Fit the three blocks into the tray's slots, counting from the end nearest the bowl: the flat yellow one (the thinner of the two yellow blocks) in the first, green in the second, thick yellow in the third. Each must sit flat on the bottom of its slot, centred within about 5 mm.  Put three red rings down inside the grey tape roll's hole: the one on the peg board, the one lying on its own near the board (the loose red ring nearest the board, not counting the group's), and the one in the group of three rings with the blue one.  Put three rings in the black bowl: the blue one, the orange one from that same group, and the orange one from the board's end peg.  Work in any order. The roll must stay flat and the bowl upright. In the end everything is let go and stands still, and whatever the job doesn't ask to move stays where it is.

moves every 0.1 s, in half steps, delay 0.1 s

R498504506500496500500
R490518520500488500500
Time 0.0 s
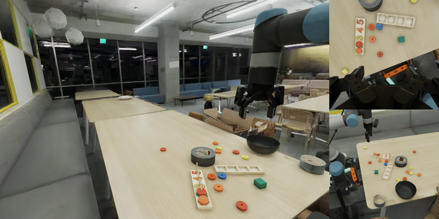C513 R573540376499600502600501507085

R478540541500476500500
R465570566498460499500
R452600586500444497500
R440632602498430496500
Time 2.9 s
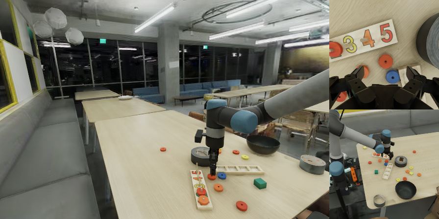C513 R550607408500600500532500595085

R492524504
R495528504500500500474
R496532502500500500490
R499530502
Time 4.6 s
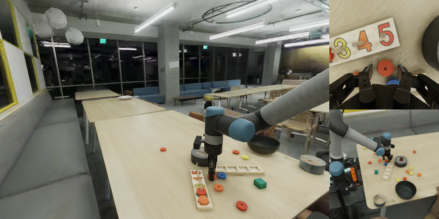C513 R549615408500600500532500595047

R499496502500500500460
R500494500500500500467
R499488502500500500467
R499482502502500501467
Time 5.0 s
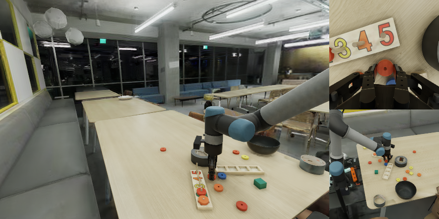C513 R549615408500600499532501595034

R499472502
R499464502
R499460502
R499456502
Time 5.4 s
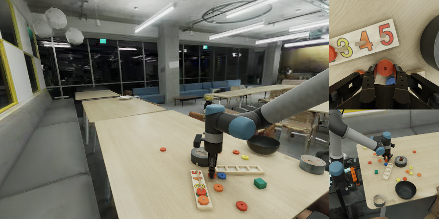C513 R549612408500600500532500595034

R499456502
R499454502
R499454502
R499454502
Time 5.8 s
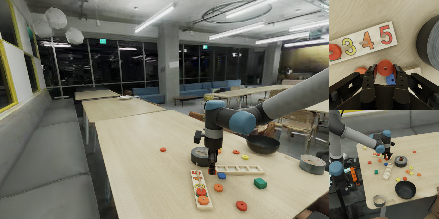C513 R549608408500600500532500595034

R499454502
R499454502
R500464500
R500474500
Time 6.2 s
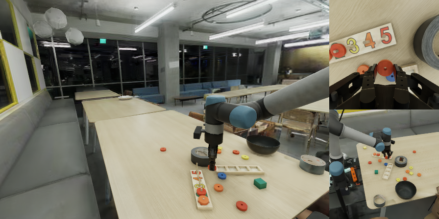C513 R549603408500600500532500595034

R500484500
R499490502
R500494503
R500496503
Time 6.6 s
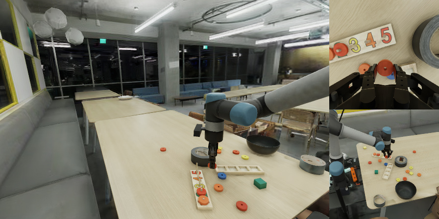C513 R549601408500600500532500595034

hold
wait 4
R496500522500504500490
R490496576500516500490
R487494646498530499490
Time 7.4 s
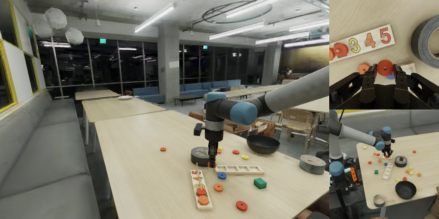C513 R549600409500600500533500594034

R486498706498542499490
R491504732498548499490
R498510707498542499490
R503512648498530499490
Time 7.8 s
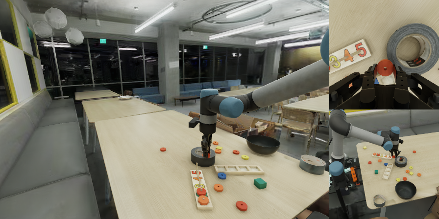C513 R547599430500600500546500589034

R504512591498520499490
R504510548498510499490
R501508521
R501506508
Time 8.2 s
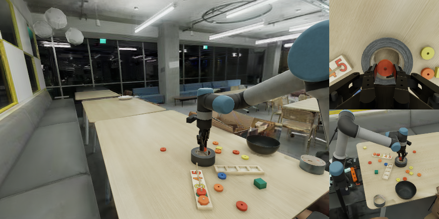C513 R547600445500600500555500584034

R500506503
R500504500
hold
hold
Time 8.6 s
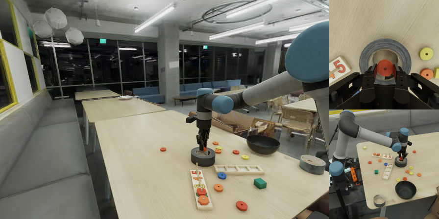C513 R547600446500600500556500583034

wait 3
R500506500
R498514499
R498522499
R498526499
R500526497
R500526497
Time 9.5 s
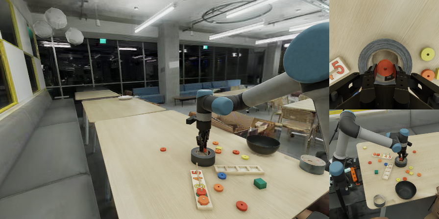C513 R547602446500600499556500583034

R501526498
R501522498
R501520498
R501516498
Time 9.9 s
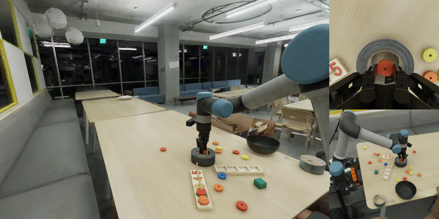C513 R547605446500600500556500583034

R500512497
R500510497
R500508500
R500506500
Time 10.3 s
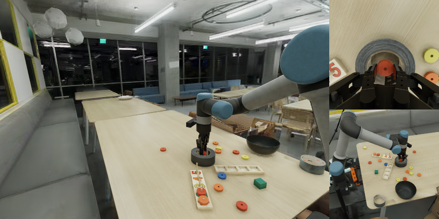C513 R547606445500600500556500583034

R500504500
hold
R501502498500500500514
R501500498500500500506
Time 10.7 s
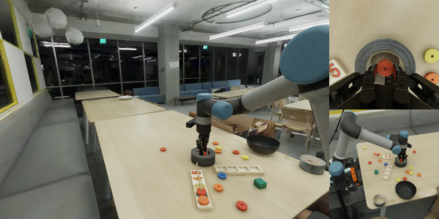C513 R547606446500600499556500583034

R501496498500500500506
R500492500502500501506
R500482500502500501506
R500474500
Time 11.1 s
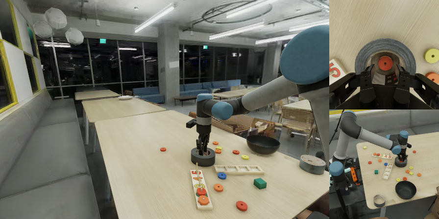C513 R547607445500600499556500583042

R500468500
R500466500
R499470502500500500511
R499474502500500500511
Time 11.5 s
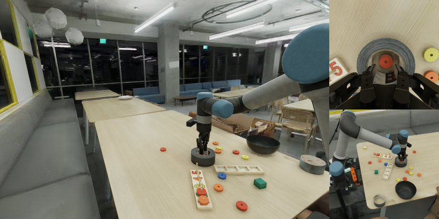C513 R547604445500600499555500583040

R499480504500500500511
R499484504502500501511
R499486504502500501506
R499488504
